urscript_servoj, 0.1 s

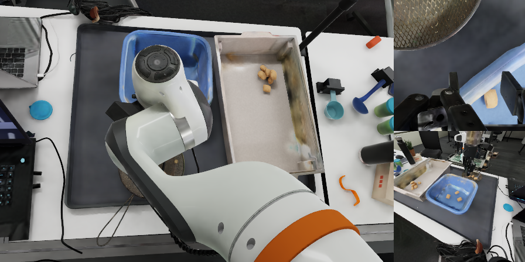R joints -4 6 25 -129 -8 138 70, 511 193 146, 4 0 -100, 70 72 3, 42. Camera 299 200 855, 23 -16 -96, -3 -99 16
servoj([-0.0694, 0.1119, 0.4419, -2.2496, -0.1363, 2.4066, 1.2157])
rq_move(133)

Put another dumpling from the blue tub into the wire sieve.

servoj([-0.0584, 0.2763, 0.4248, -2.0266, -0.1903, 2.2955, 1.2139])
rq_move(134)
